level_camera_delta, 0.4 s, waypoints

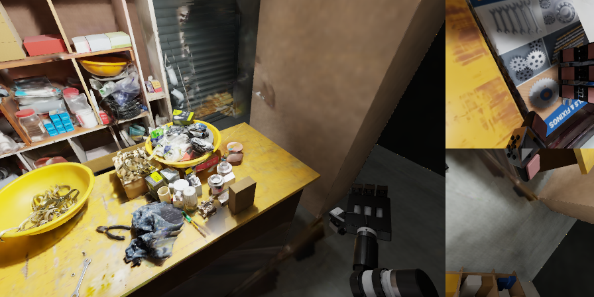R 458 671 418, -21 62 76, 97 6 21, 117, tips -37 85 167, 69 210 227, 66 239 202, 64 257 170. L -927 800 197, -53 53 66, 56 -37 74, 73, tips -25 -97 158, -8 -170 179, -13 -191 153, -14 -212 126. Base. Camera 816, 0 62 78, 100 0 0

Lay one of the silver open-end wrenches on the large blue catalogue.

R500500500500500500500t499500499i499500500m499500500r499500500 L492499498500500500499t500500499i500500500m499500500r500500500
